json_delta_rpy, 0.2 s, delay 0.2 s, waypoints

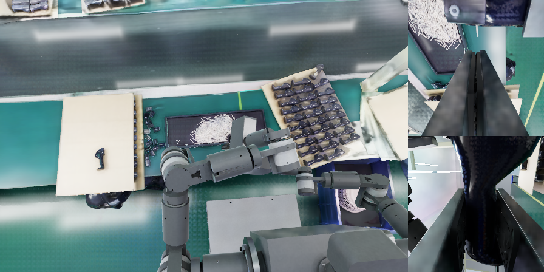R 323 186 191, 14 97 19, 2 19 -98, 17. L 371 197 240, 13 34 -93, -98 18 -7, 0. Camera 168 293 1139, 27 -2 -96, -8 -100 0

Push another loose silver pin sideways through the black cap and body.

{"right": {"position": {"x": -1.4, "y": 0.8, "z": 3.2}, "rotation": {"roll": 0.3, "pitch": 0.0, "yaw": 0.0}, "grip": 0.00}, "left": {"position": {"x": 2.2, "y": 5.7, "z": -8.2}, "rotation": {"roll": -0.5, "pitch": -0.1, "yaw": 0.1}}}
